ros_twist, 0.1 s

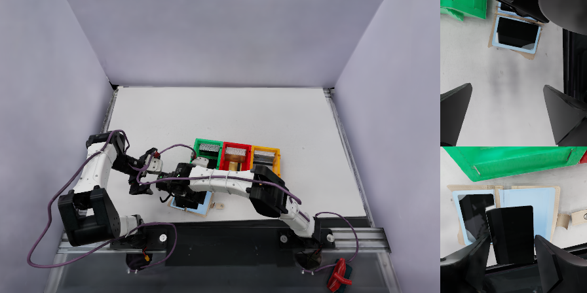R 152 113 66, 39 -10 -91, -29 -96 -2, 54. L 182 253 137, -3 -68 -73, -100 4 0, 90. Camera -169 17 957, 52 -1 -86, 0 -100 1

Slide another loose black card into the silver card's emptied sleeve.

right_twist: {linear: {x: 0.005, y: 0.002, z: -0.015}, angular: {x: 0.02, y: -0.02, z: -0.03}}
right_gripper: {position: 0.051}
left_twist: {linear: {x: -0.006, y: -0.009, z: 0.008}, angular: {x: -0.03, y: 0.02, z: 0.08}}
left_gripper: {position: 0.089}
